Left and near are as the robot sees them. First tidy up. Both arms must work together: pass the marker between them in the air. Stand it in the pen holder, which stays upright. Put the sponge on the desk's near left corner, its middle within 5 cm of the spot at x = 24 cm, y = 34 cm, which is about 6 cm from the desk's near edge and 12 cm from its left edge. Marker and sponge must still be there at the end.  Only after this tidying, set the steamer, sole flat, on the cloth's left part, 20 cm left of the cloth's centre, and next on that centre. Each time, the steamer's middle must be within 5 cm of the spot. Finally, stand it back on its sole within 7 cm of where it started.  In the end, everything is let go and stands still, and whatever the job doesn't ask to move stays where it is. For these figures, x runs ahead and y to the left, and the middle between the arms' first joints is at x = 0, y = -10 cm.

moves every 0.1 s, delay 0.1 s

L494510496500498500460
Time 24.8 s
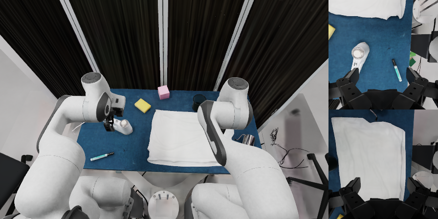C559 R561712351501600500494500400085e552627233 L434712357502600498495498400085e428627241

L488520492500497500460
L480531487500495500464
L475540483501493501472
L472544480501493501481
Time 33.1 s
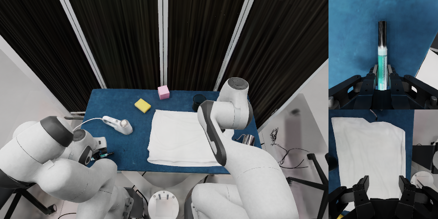C559 R561712351501600500494500400055e552627233 L396785336500600500530500405015e406625292

L499500498500500500485
L499500498500501500485
L499500498
L499500498
hold
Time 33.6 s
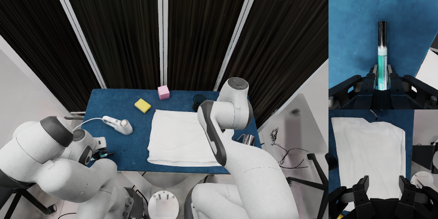C559 R561712351501600500494500400055e552627233 L396785336500600500530500405015e406625292

hold
L502495503
L500490500
L500487498
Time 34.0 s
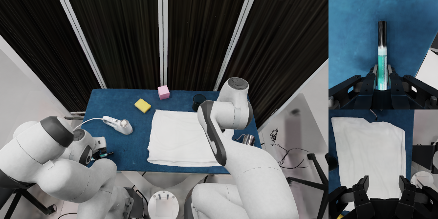C559 R561712351501600500494500400055e552627233 L396785337501600501530500405015e407624291

L499477494500501500490
L500466494500502498490e476506393
L501453500501502495490e463518357
L499436512505501493490e460530330
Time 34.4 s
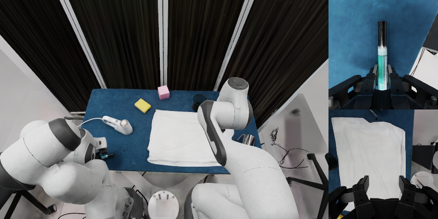C559 R561712351501600500494500400055e552627233 L399784333502600495528495404015e411623288

L493434524509499495490e464531336
L483433532512498499490e474531349
L473438534513496503490e486529372
L473448530513495504490e493528399
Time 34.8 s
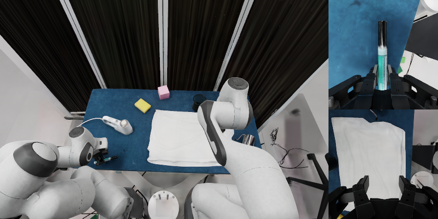C559 R561712351501600500494500400055e552627233 L403778330510599491523489403015e402625268

L491453528510496499490
L510455527508499495490
L520453529506501492490
L517459526506501493490
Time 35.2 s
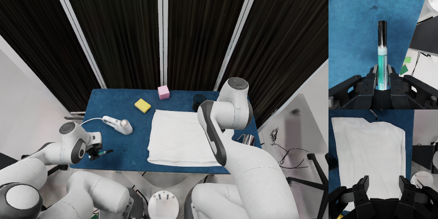C559 R561712351501600500494500400055e552627233 L400767336511599497524495403015e399632246

R492501503500500502500 L521464529506502491490
R485502506500500505500 L527468532506503490490
R477504509500500507500 L533469535505503488490
R479504509500500507500 L526474531504503491490
